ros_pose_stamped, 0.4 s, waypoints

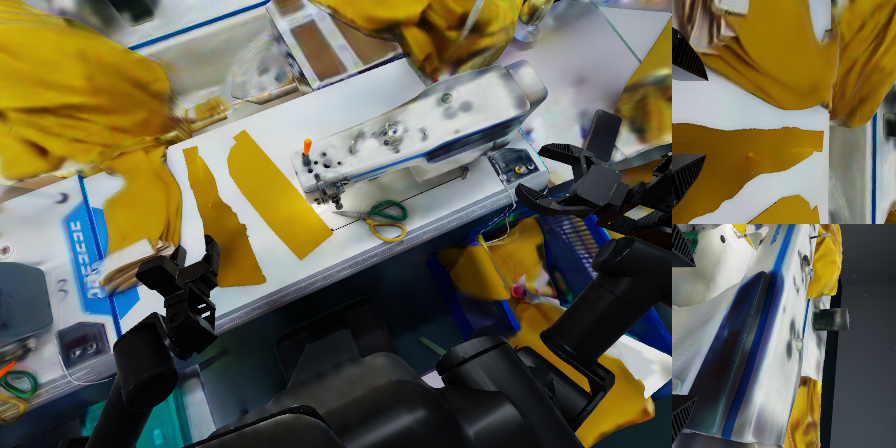R 265 -545 202, 83 48 -30, 50 -87 -2, 94. L 424 166 44, 82 1 -57, 0 -100 0, 61. Camera 204 -117 699, 19 -8 -98, -40 -92 0
right_pose: {position: {x: 0.2650, y: -0.5449, z: 0.2017}, orientation: {x: -0.780, y: -0.201, z: -0.571, w: 0.161}}
right_gripper: {position: 0.0944}
left_pose: {position: {x: 0.4238, y: 0.1662, z: 0.0437}, orientation: {x: -0.886, y: -0.001, z: -0.464, w: 0.003}}
left_gripper: {position: 0.0610}

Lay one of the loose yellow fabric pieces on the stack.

left_pose: {position: {x: 0.4221, y: 0.1685, z: 0.0228}, orientation: {x: -0.888, y: 0.002, z: -0.461, w: -0.001}}
left_gripper: {position: 0.0423}
